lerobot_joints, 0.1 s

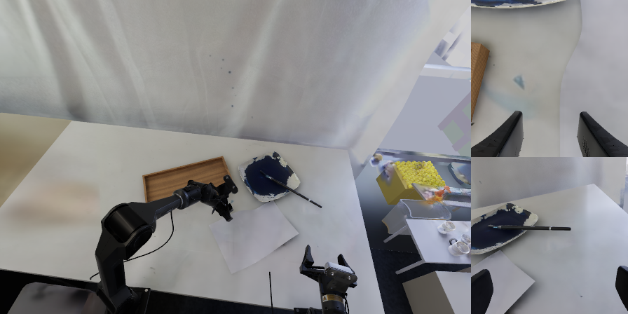R joints -12 -1 2 2 19 7, 179 -306 156, 96 -6 -28, -10 -98 -15, 100. L joints -36 107 -69 -23 29 40, 355 24 76, 28 -37 -89, -82 -57 -2, 43. Camera -81 -26 922, 63 4 -78, 10 -99 3
{"right_j1.pos": -11.8, "right_j2.pos": -0.9, "right_j3.pos": 2.0, "right_j4.pos": 2.0, "right_j5.pos": 19.0, "right_j6.pos": 6.9, "right_grip.pos": 100, "left_j1.pos": -36.1, "left_j2.pos": 107.2, "left_j3.pos": -69.3, "left_j4.pos": -23.4, "left_j5.pos": 29.2, "left_j6.pos": 40.0, "left_grip.pos": 43}

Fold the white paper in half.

{"right_j1.pos": -11.8, "right_j2.pos": -0.9, "right_j3.pos": 2.0, "right_j4.pos": 2.0, "right_j5.pos": 19.0, "right_j6.pos": 6.9, "right_grip.pos": 100, "left_j1.pos": -37.6, "left_j2.pos": 110.0, "left_j3.pos": -71.8, "left_j4.pos": -24.3, "left_j5.pos": 29.8, "left_j6.pos": 40.9, "left_grip.pos": 42}
